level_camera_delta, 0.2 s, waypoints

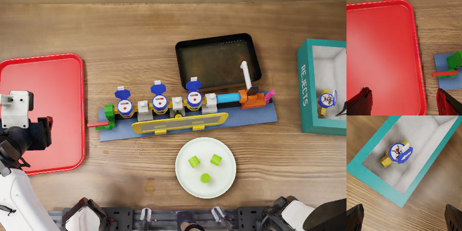R 487 696 243, 11 87 49, 76 -39 53, 77. L -330 673 206, -2 76 65, 100 0 4, 60. Camera 906, 0 95 31, 100 0 0

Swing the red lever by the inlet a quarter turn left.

done
